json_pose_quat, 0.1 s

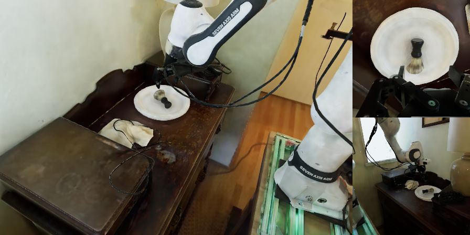R 569 -127 138, 23 -11 -97, 49 87 2, 84. Camera 238 561 605, 28 -71 -64, -89 -44 10
{"arm": {"position": [0.569, -0.127, 0.138], "rotation": [0.124, 0.254, 0.959, -0.023], "gripper": 0.084}}

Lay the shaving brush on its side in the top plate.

{"arm": {"position": [0.542, -0.126, 0.181], "rotation": [0.123, 0.244, 0.961, -0.031], "gripper": 0.088}}
